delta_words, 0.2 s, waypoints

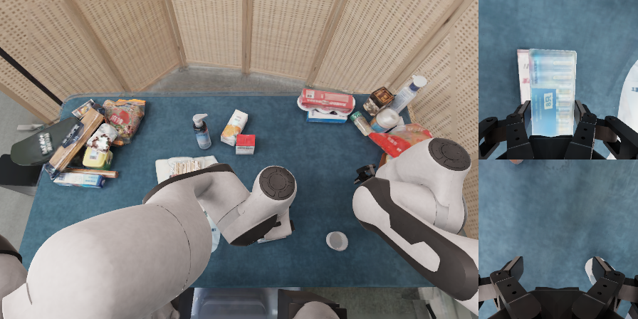R 356 739 177, -1 100 1, 23 1 -97, 84. L 66 787 137, 0 100 0, -98 0 -22, 52. Camera 888, -1 93 37, 100 1 0

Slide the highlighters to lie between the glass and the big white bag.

R right 0 L right 17 down 19 near 2 cw 1 close 40
